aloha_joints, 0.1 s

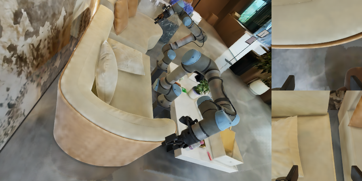R joints -73 -54 -112 -77 83 14, 374 -365 823, 49 1 -87, 2 -100 0, 87. L joints -2 -104 -78 -78 76 167, 218 934 728, 24 13 -96, -96 -14 -26, 88. Camera 666 1246 1328, -25 -69 -68, -89 -10 44
[-0.032, -1.815, -1.368, -1.361, 1.320, 2.923, 1.00, -1.276, -0.943, -1.948, -1.352, 1.451, 0.248, 1.00]

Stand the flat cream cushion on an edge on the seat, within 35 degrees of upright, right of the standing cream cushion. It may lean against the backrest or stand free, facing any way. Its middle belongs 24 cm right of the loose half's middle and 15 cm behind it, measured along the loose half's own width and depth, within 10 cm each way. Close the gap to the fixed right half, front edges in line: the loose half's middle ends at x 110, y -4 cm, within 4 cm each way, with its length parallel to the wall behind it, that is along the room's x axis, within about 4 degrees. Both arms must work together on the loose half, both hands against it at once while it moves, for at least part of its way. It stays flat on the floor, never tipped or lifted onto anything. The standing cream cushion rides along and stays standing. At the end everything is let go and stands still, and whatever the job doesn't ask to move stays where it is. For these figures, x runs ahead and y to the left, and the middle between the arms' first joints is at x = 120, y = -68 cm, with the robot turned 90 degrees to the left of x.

[-0.017, -1.834, -1.357, -1.355, 1.322, 2.965, 1.00, -1.276, -0.943, -1.948, -1.352, 1.451, 0.248, 1.00]
